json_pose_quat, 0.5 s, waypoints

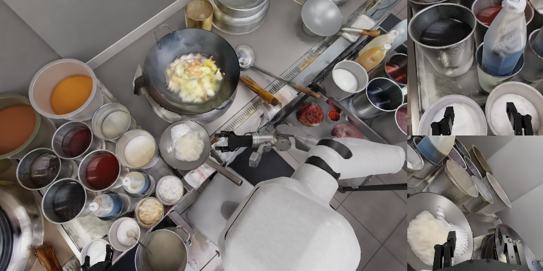R 280 -163 244, 77 64 -8, 43 -42 80, 61. L 365 432 230, 75 -32 -58, -39 -92 1, 72. Camera 195 34 1079, 17 -21 -96, -78 -63 0
{"right": {"position": [0.280, -0.163, 0.244], "rotation": [0.080, 0.507, 0.533, 0.672], "gripper": 0.061}, "left": {"position": [0.365, 0.432, 0.230], "rotation": [0.097, 0.872, -0.174, 0.446], "gripper": 0.072}}

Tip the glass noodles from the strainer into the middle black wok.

{"right": {"position": [0.238, -0.165, 0.202], "rotation": [0.057, 0.424, 0.622, 0.656], "gripper": 0.059}}
